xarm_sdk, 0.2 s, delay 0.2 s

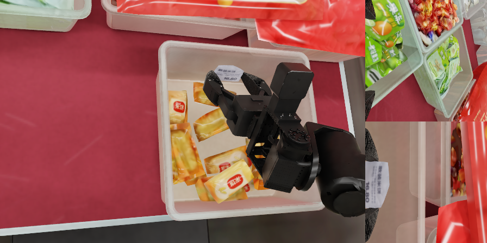R 387 -136 51, 76 -2 -65, -1 -100 2, 63. L 271 541 223, 70 -44 -57, -52 -85 1, 92. Camera 157 198 699, 19 -33 -92, -7 -94 33
right.set_servo_cartesian([386.7, -136.1, 50.7, 178.6, -49.1, 0.3])
right.set_gripper_position(581)
left.set_servo_cartesian([270.9, 541.2, 223.0, 179.1, -55.4, -30.9])
left.set_gripper_position(850)

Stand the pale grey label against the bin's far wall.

right.set_servo_cartesian([383.4, -137.8, 26.1, 177.9, -47.9, 1.0])
right.set_gripper_position(518)
